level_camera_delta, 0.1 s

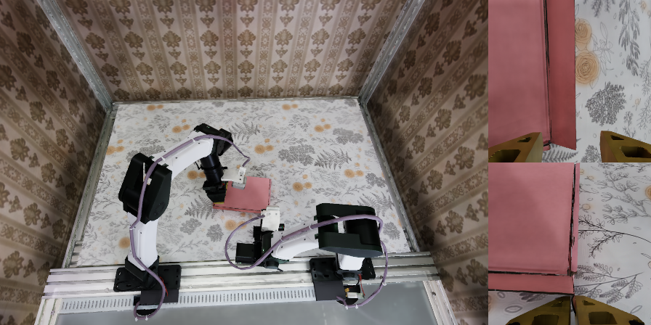R 96 903 323, 7 51 86, 100 -5 -5, 0. L -63 841 373, 22 88 -42, -10 -41 -91, 30. Camera 935, 1 86 52, 100 -1 0

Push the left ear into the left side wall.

R500500500500500500520 L500500500500500500501
